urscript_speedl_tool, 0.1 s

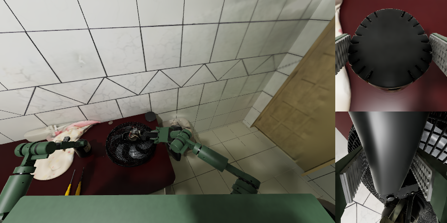R -117 709 507, -62 64 45, -9 51 -86, 46. L -637 727 447, -7 81 58, 99 -1 12, 80. Base. Camera 846, 0 68 74, 100 0 0

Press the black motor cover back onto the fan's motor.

speedl(in_tool([0.000, 0.000, 0.000, 0.00, 0.00, 0.00]), a=5) # right
rq_move(249) # right
speedl(in_tool([0.133, 0.156, -0.032, -0.35, -0.05, 0.22]), a=5) # left
rq_move(74) # left
set_base([0.000, 0.000, 0.00])
